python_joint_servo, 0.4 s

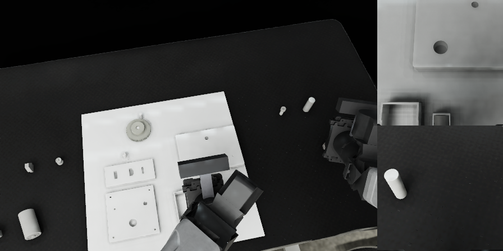R joints -22 100 48 10 0 0, 385 -407 26, 69 -28 -67, -38 -93 0, 13. L joints -53 116 80 -30 -27 -46, 300 -69 30, 58 -1 -81, -3 -100 -1, 28. Camera 145 -1 763, 44 -10 -89, -22 -98 0
right.servo_j([-0.386, 1.741, 0.835, 0.174, 0.007, -0.001])
right.gripper.move(0.013)
left.servo_j([-0.932, 2.020, 1.394, -0.532, -0.476, -0.796])
left.gripper.move(0.028)

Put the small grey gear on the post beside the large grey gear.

right.servo_j([-0.386, 1.741, 0.835, 0.174, 0.007, 0.005])
right.gripper.move(0.000)
left.servo_j([-0.931, 1.948, 1.398, -0.538, -0.476, -0.794])
